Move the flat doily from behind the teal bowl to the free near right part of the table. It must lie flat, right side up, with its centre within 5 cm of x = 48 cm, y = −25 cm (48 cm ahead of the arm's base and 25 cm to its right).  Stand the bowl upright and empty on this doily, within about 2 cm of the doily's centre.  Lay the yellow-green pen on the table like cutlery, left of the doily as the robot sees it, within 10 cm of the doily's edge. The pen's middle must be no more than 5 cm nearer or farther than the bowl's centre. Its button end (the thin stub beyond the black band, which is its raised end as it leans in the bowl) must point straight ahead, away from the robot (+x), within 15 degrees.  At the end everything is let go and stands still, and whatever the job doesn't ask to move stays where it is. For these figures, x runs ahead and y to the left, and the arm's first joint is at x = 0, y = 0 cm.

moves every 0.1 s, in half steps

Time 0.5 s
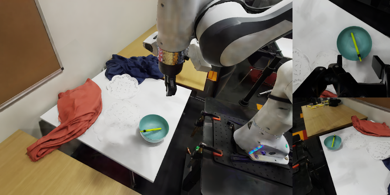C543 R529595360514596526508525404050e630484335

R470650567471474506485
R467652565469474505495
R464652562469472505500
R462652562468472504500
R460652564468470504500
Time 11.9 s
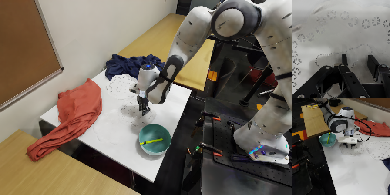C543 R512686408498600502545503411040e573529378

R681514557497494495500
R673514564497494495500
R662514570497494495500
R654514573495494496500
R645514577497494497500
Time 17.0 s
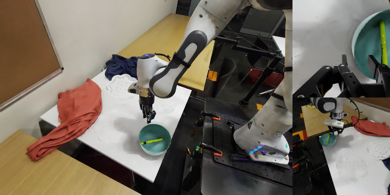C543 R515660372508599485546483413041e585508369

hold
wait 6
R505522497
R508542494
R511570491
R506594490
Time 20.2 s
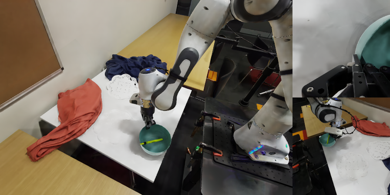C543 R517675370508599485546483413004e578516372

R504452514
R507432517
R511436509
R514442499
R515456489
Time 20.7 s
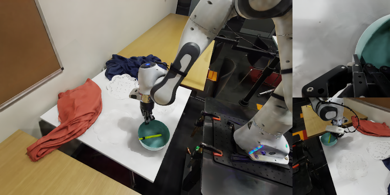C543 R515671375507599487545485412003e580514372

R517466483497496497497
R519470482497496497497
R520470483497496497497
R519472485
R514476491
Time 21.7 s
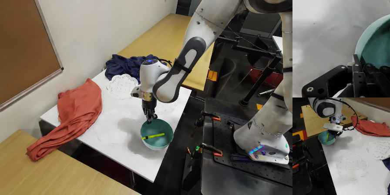C543 R518666372508599486546483413003e583510370

R494506500
R494506500
R494506500
R494506500
R494506500
R494506500
R494506500
R494504500
R493504502
R493502502
R494502500
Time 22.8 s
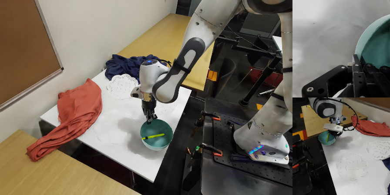C543 R518667372508599485546483413003e583510371

hold
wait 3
R507498522500506500497
R516498546500512500497
R531498589500524500497
R547496626500532500497
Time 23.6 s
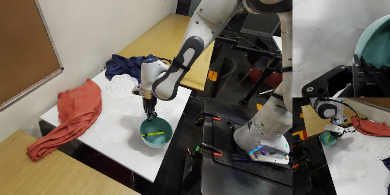C543 R520667379507599484540483410003e585511373

R556496652500538500497
R562494663500542500497
R562492663500544500497
R560492659500544500497
R557494654498544499497
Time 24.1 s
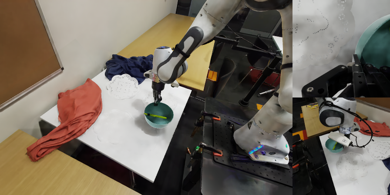C543 R530666410501599484514484402003e593511383

R557496651497544497497
R558498649497542497497
R558500652495542496497
R558502652495544496497
R556504652495544496497
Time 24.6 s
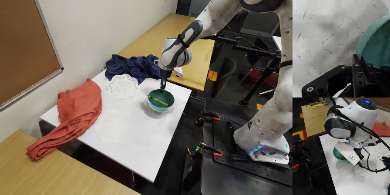C543 R542665440496599485486485402003e599515392

R545528625495538496497
R533554598495532496497
R518570556495522496497
R505576525494514495497
R499554510495508496497
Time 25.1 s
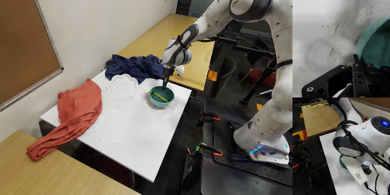C543 R547674454494599484473483405004e600523400

R496530507497508497497
R498510509500506497497
R498508506500506497497
R499508504500506497497
R499508504500506497497
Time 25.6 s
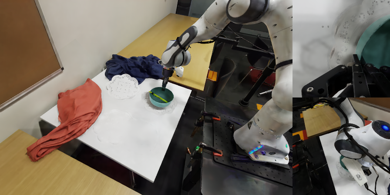C543 R547675454494599484472483405004e600525401

R499508504
R499508504
R500508503
R500508503
R500508503
R500506503500502497537
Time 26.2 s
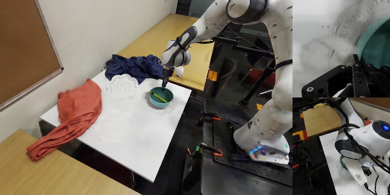C543 R547675455494599484471483406005e600526401

R500506503500502497537
R502480507500502497534
R508452509500500497525
R505420491509500502515
R504396469517498507506
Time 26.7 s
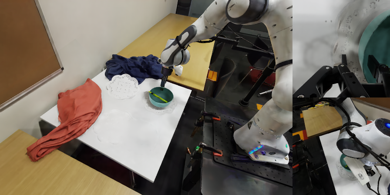C543 R545673457493599486470485406041e599525400

R495410421532498515500
R488434378544500523500
R484472351549502527500
R490500345547502525500
R498530390534502516500
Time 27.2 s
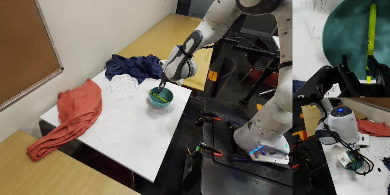C543 R536668440478597513471506405040e596516391

R503550439521502510500
R505552488512502505500
R505550515509502502500
R504530520507502501500
R501512514
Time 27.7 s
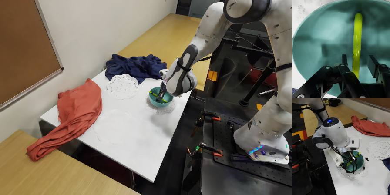C543 R536678436476595518469510405040e590523392

R499496507
R500488503
R503486503504498501460
R506486502504498501460
R507488501503498500464
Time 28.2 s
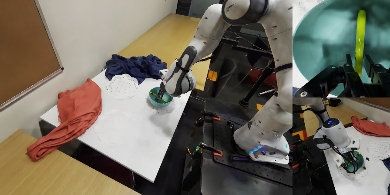C543 R535679437475595519469511406022e589524393

R507490498501498498474
R507492495500498500483
R505492494500498500488
R505492494500498500488
R505492494500498500488
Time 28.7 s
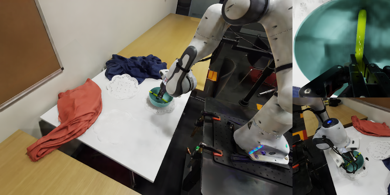C543 R536678437475595520469512406013e589524392

R504494495
R501496498
hold
hold
R500474497489500491490
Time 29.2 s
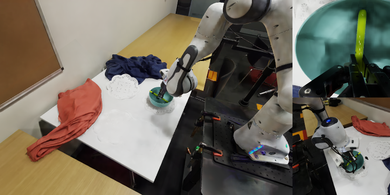C543 R536677436475595520470512405013e590522391

R500446494482500481490
R499414492471502472490
R495386493465504467490
R490408494474508475490
R490440496483508486490
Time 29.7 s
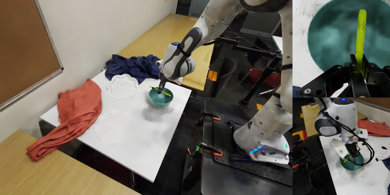C543 R536663436489599506473502404013e592511382

R495482493491508492490
R501508493494508495490
R501516496494508495490
R500516497495508496490
R496512499497506497490
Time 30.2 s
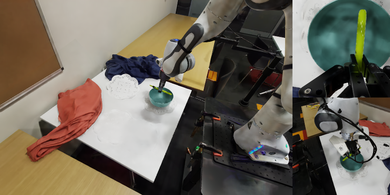C543 R537661434492600503470501404013e593509380

R490510502
R490506505
R492502506
R496500505
hold
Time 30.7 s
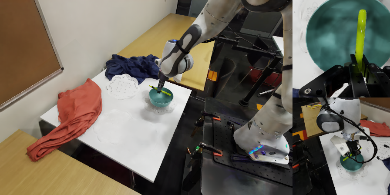C543 R536662435492600503469500405013e591510380

hold
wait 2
R498500475498500499490
R492500451498500496490
R485502407497500492490
R483502371496498486490
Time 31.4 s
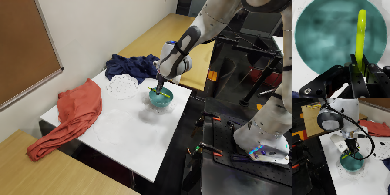C543 R533664428494600501469499405013e589510378

R483500347498498485490
R485496338498498485490
R493512350498498485490
R500528370499500486490
R510560416499500489490
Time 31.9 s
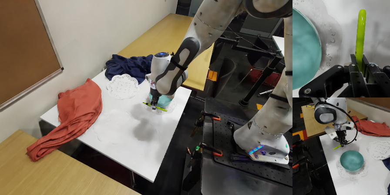C543 R527668399503600498469499405013e581510366

R514590454501500493490
R515596486
R507592504
R496572507
R489554509503498505490
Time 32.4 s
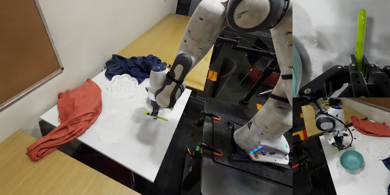C543 R531682394508600497469500405013e574518366

R488532508503498505490
R486516507503498505490
R488506505503498505490
R489502504503498505490
R493500502503498505528
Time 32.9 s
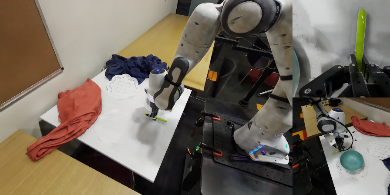C543 R529685395508600498469500405013e572521367

R494500500502498504528
R497496500502498504527
R500490500500500503518
R503460497500500503509
R504430495
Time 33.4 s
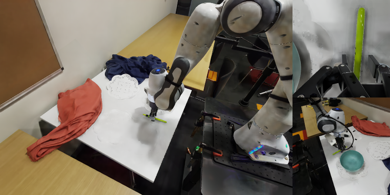C543 R528684396506600499470501405041e573520367

R504386495499500502540
R512352492497500500540
R521346489497500497540
R529352488495500496535
R533394486497500495526
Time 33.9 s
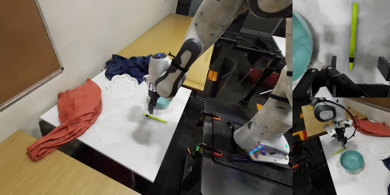C543 R525664397503600500470501405076e582508363

R534436485497500495516
R533468486497500495507
R530486487497500495500
R528490490
R524490491
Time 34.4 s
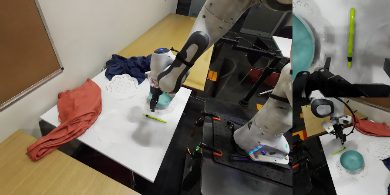C543 R527660396504600499469500405088e586503361

R518488495
R511486496
R507488498
R503494500
R501498498
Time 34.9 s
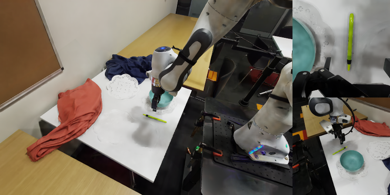C543 R529657395505600498469500405088e588502360

hold
R499504502
R497504500
R497504500
R497504500
R497504500
R497504500
R496504502
R496504502
R496504502
R496504502
R496504502
R496504502
R496504502
R496502502
R496502502
R496500502
hold
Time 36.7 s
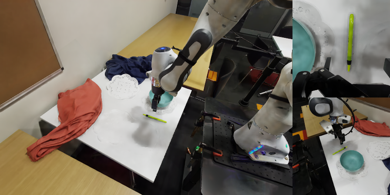C543 R529658395506600498469500405088e587502361

hold
hold
hold
hold
hold
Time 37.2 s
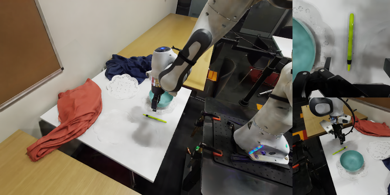C543 R529658395506600498469500405088e587502361

hold
hold
hold
hold
hold
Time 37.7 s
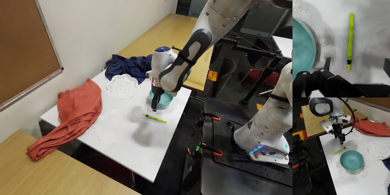C543 R529658395506600498469500405088e587502361

hold
hold
hold
hold
hold
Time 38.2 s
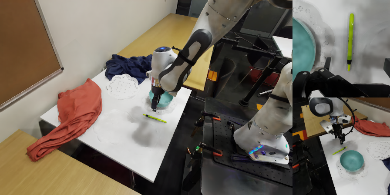C543 R529658395506600498469500405088e587502361

done
